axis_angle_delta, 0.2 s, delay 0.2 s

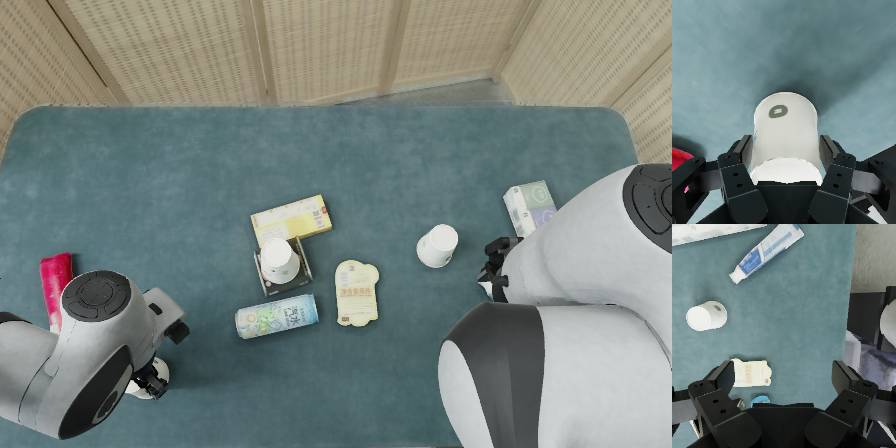R 329 -240 314, -1 -1 -100, -100 -2 1, 85. L 266 282 54, -22 19 -96, -65 -76 0, 60. Camera 235 -37 870, 35 -2 -93, 0 -100 2

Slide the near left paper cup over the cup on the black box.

left position: 0.2 0.2 -0.7; rotation: -0.65 -0.48 0.59 0.5
